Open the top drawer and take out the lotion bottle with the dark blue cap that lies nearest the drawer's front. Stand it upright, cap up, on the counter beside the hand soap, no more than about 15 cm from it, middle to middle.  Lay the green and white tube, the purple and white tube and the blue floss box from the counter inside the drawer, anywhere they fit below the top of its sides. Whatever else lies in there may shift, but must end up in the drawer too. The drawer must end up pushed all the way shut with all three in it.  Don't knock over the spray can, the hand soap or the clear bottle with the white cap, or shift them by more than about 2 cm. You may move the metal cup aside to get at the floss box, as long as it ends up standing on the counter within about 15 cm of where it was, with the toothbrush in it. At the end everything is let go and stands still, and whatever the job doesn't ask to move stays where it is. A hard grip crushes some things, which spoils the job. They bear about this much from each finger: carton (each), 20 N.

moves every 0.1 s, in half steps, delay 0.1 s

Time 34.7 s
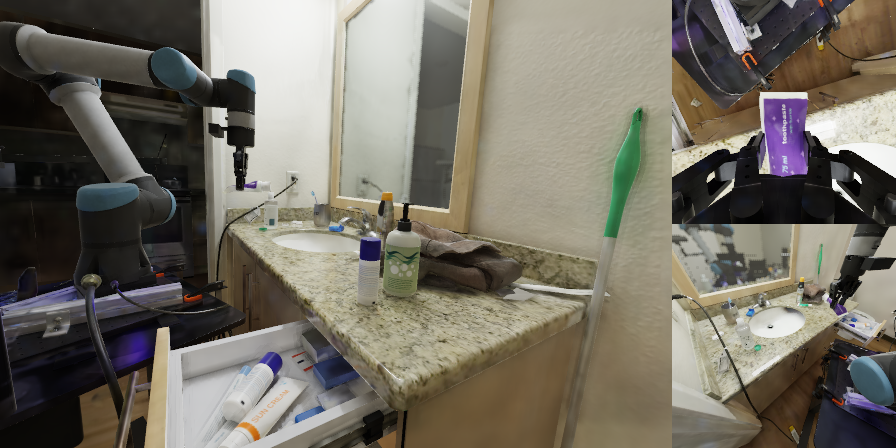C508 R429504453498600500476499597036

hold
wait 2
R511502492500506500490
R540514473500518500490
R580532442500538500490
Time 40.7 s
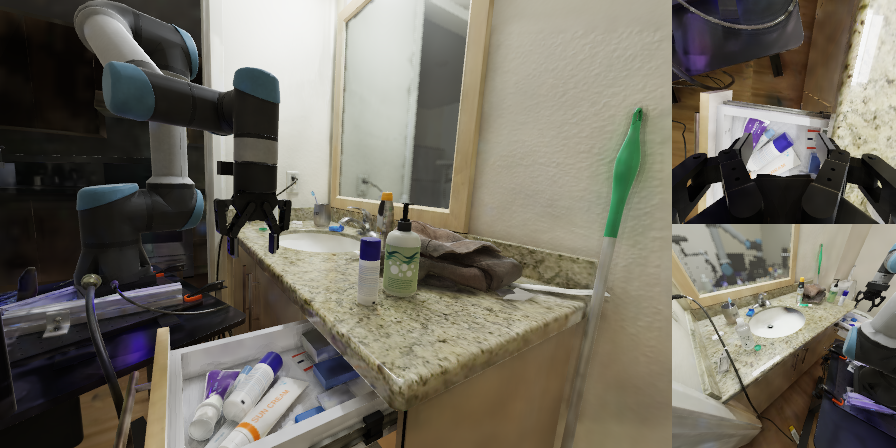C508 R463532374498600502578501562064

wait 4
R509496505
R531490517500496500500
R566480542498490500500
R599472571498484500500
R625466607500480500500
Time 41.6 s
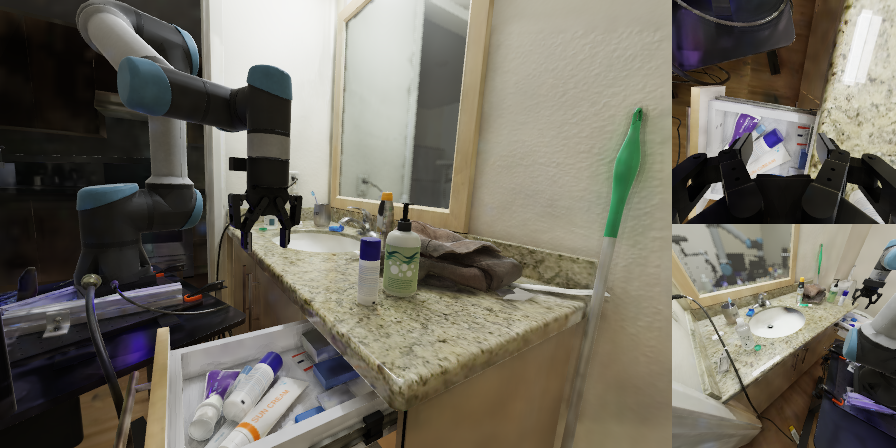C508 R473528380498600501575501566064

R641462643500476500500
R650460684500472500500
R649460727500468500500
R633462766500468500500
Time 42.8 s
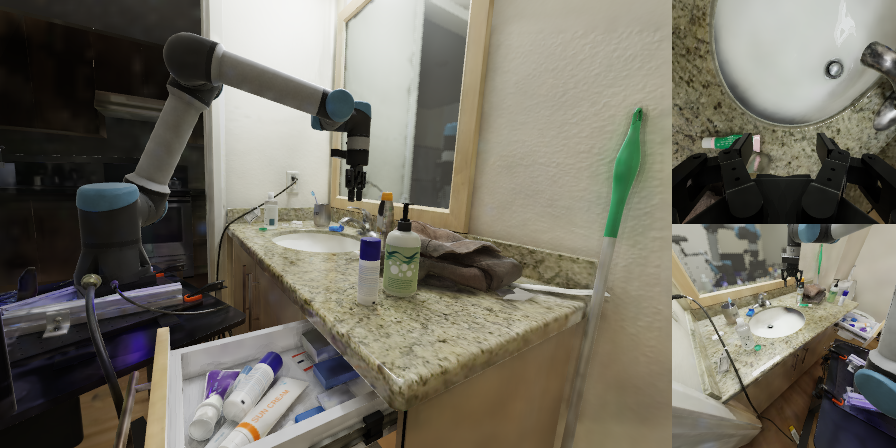C508 R514511499500600500536500593064

R450500685500484500500
R435500683500484500500
R413500719500480500500
R423502661500484502500
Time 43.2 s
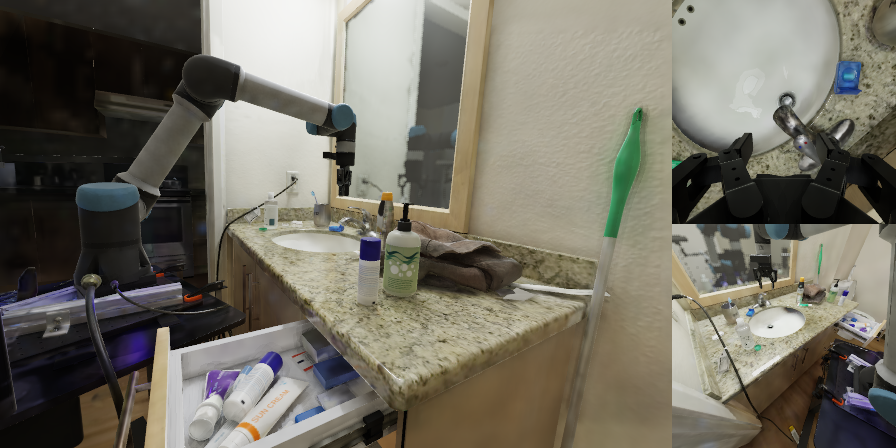C508 R504510529500600501527499596064

R449506598500492502500
R477506544
R492508513
R497506505
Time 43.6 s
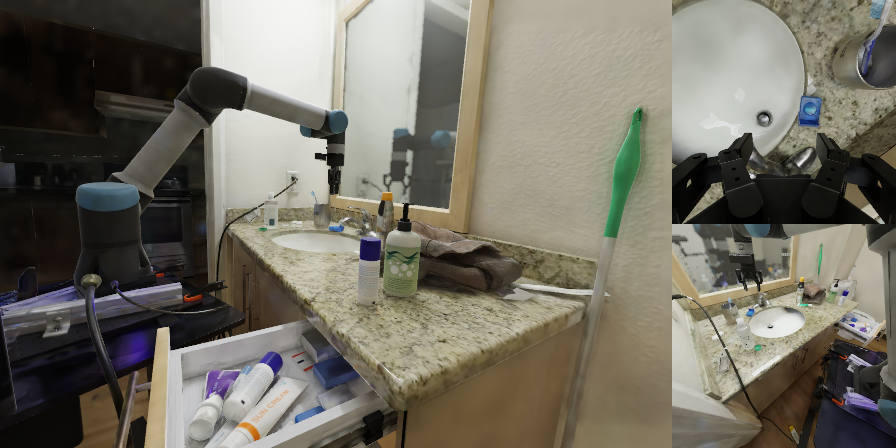C508 R497509546500600501522499597064

R497508505
R497508505
R497508505
R496506503
R498504502
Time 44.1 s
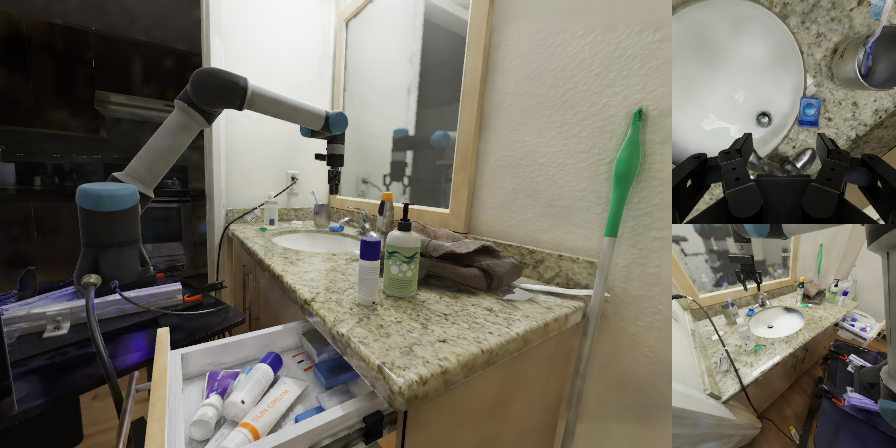C508 R496510546500600501522499598064

hold
hold
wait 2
R509550527
R516646574
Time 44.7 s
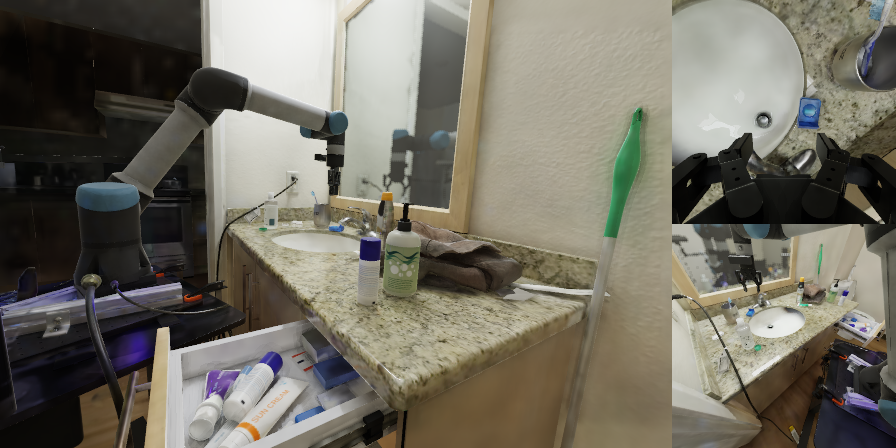C508 R496511547500600501522499598064

R517686590
R508622558
R503536516
hold
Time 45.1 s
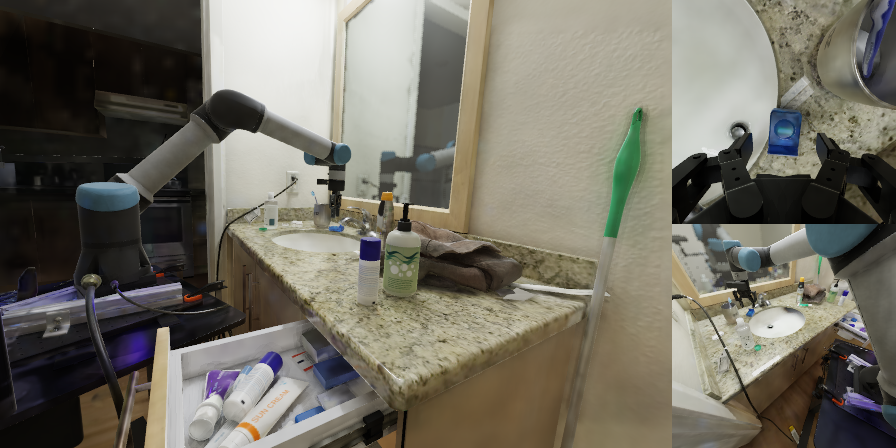C508 R498535559499600501522500598064

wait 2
R500510500500502498500
R500522502500506498500
R498532502500508500500
R498534500500510500500
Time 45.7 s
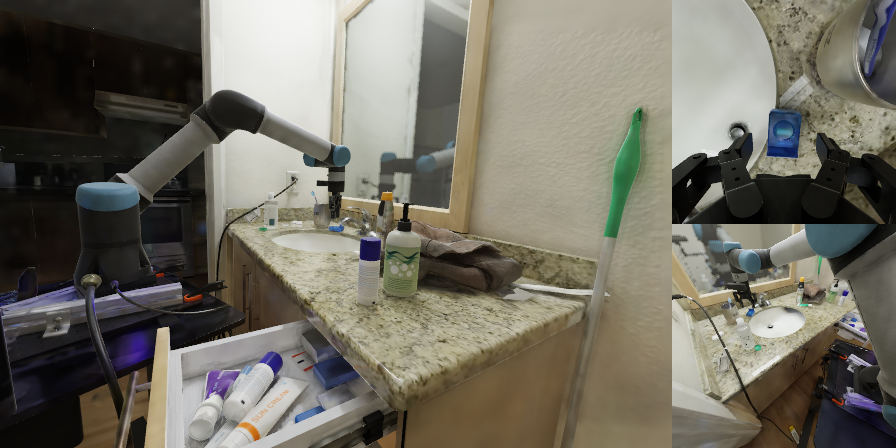C508 R498538559500600501525499597064

R496536499498508500500
R498538498498510500500
R496540501498508502500
R498530500500506502500
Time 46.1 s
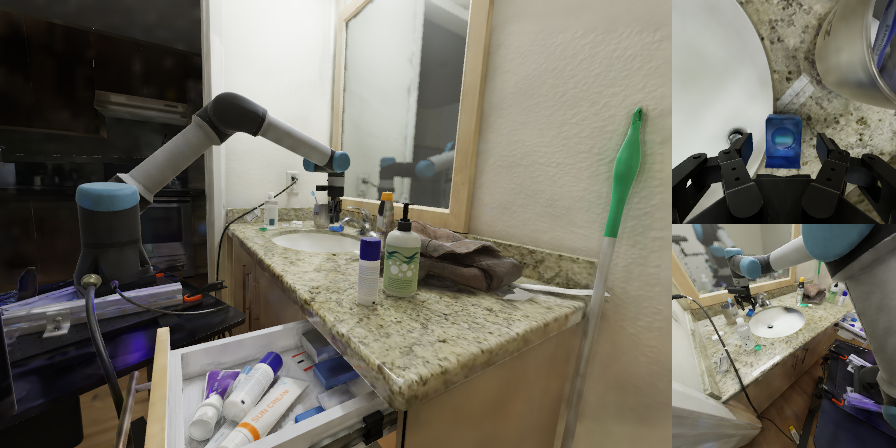C508 R498544559500600500531500595064

R498526498
R498526498
R499526496
R500520498
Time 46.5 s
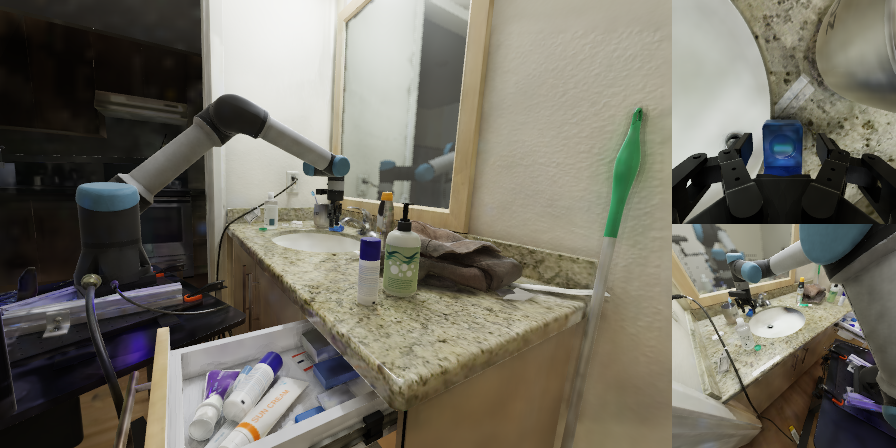C508 R498547559500600501531499595064

R500512498498500500460
R500510498498500500460
R500508498498500500460
R500506498500502500460
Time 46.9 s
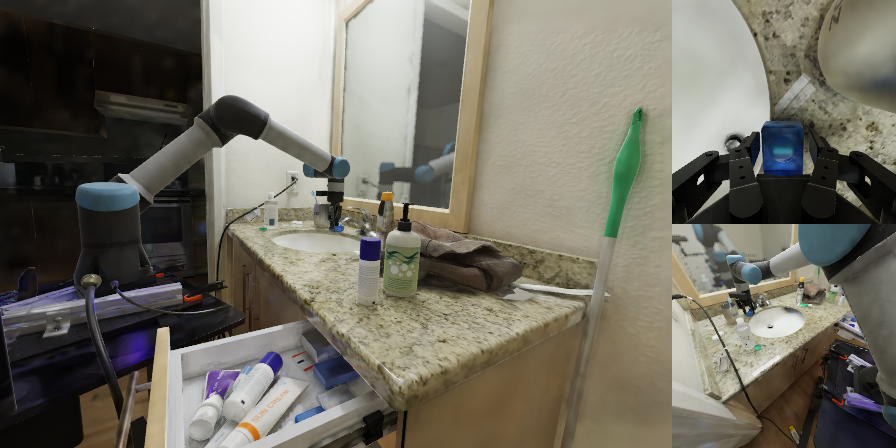C508 R498548559500600500531500595044

R500506498500502500461
R498506498500500500461
R497506496498500502461
R497506496
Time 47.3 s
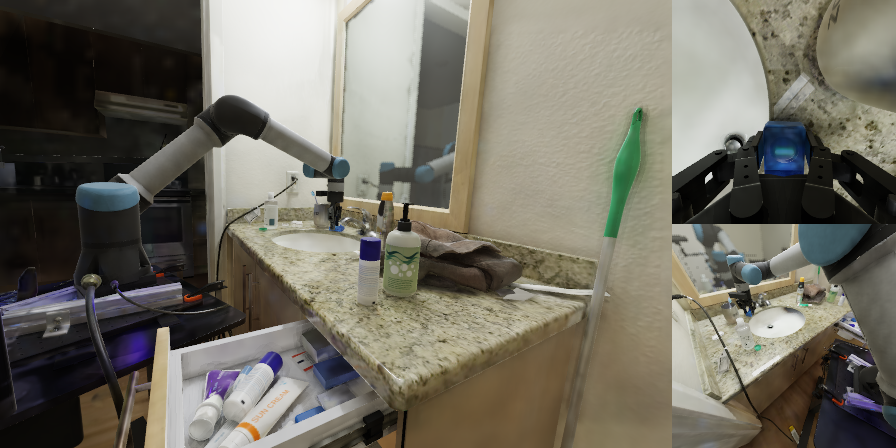C508 R498548559500600501532499595039

R498506498
R500506498
R500506498
R495462493500496500490
R490416489500494500490
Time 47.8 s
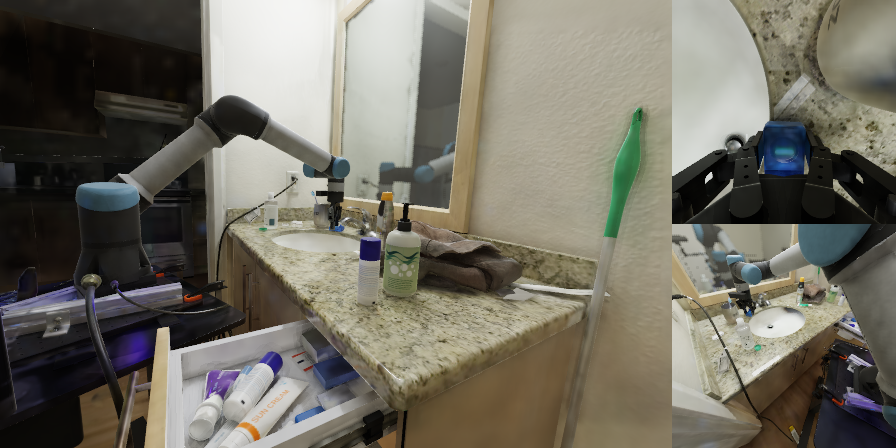C508 R498547559500600500531500595039

R470394466500480500490
R457404446500470500490
R444416430500460500490
R442416429500458500490
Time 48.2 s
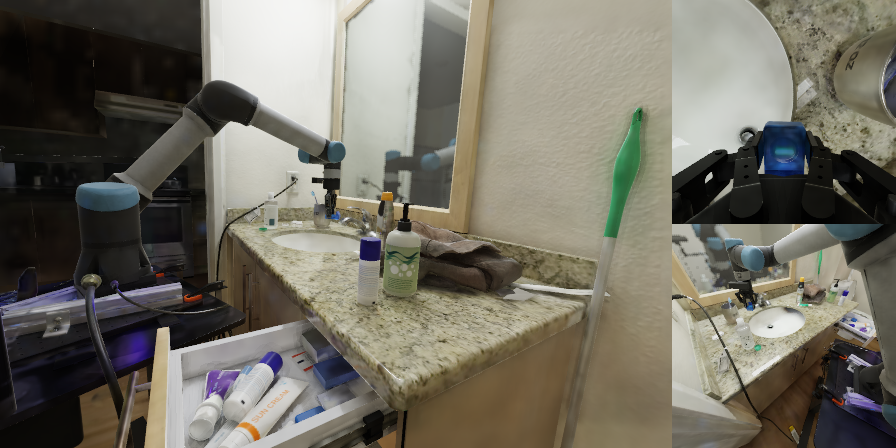C508 R492532553499600500518500598039

R440418429500456500490
R439418427502458498490
R441418427502458498490
R441418427502458498490
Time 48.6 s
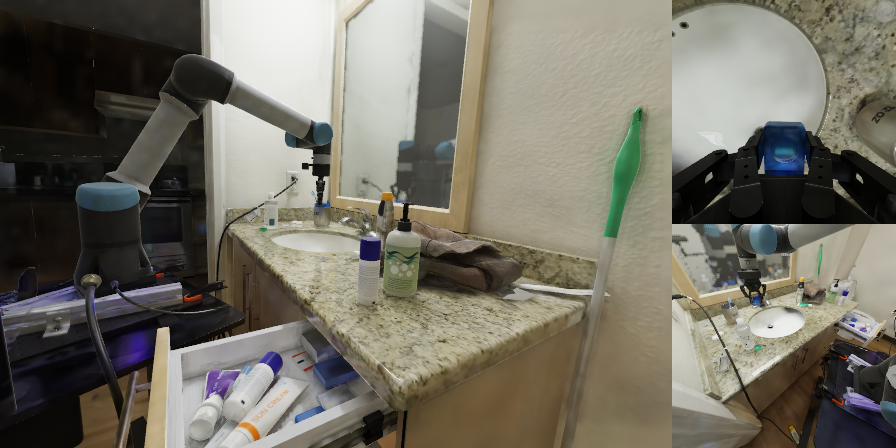C508 R479517538499600500488500599039

R442418429500458500490
R439420427500458500490
R462448452500474500490
R484474478502488498490
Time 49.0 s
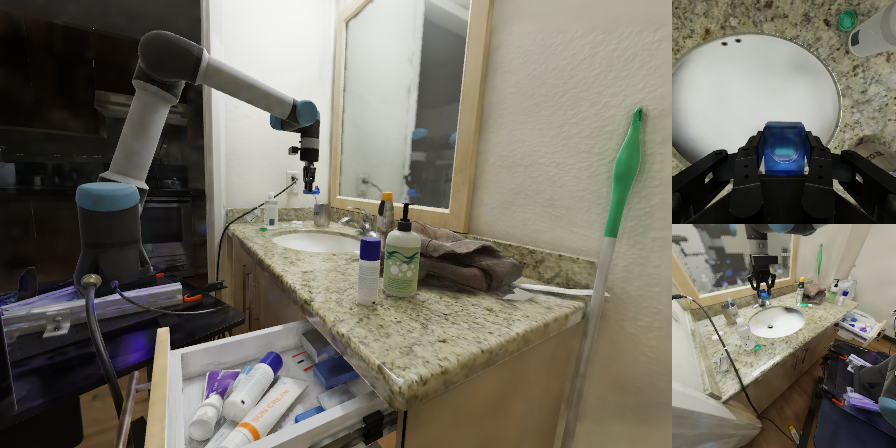C508 R468504527499600500463500593039

R502494498
R502496498
R502494498
R502494498
